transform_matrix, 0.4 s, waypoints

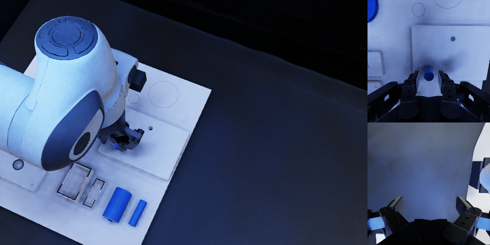R 322 -254 298, -3 0 -100, -100 0 3, 85. L 412 202 61, 0 -1 -100, -6 -100 1, 32. Camera 196 -13 787, 37 13 -92, 33 -94 0
right matrix: 0.001 -1.000 -0.031 0.322 -1.000 -0.001 -0.001 -0.254 0.001 0.031 -1.000 0.298; gripper: 0.085
left matrix: 0.998 -0.065 -0.003 0.412 -0.065 -0.998 -0.005 0.202 -0.002 0.005 -1.000 0.061; gripper: 0.032

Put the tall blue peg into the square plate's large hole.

left matrix: 0.998 -0.068 0.000 0.417 -0.068 -0.998 -0.005 0.201 0.000 0.005 -1.000 0.054
